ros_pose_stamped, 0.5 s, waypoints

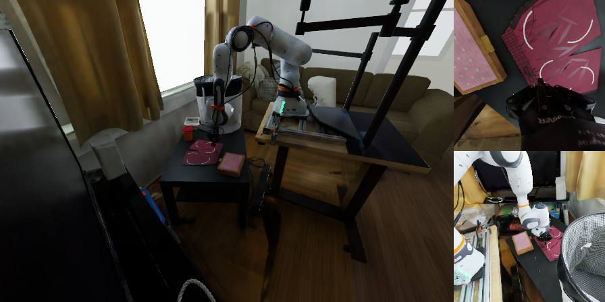R 434 169 65, 1 0 -100, 96 -28 1, 1. Camera -36 1172 744, 29 -78 -55, -94 -35 0
pose: {position: {x: 0.4345, y: 0.1691, z: 0.0647}, orientation: {x: 0.800, y: 0.600, z: 0.003, w: 0.002}}
gripper: {position: 0.0008}

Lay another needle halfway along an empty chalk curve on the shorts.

pose: {position: {x: 0.4489, y: 0.1770, z: 0.0265}, orientation: {x: 0.816, y: 0.579, z: -0.004, w: -0.002}}
gripper: {position: 0.0000}
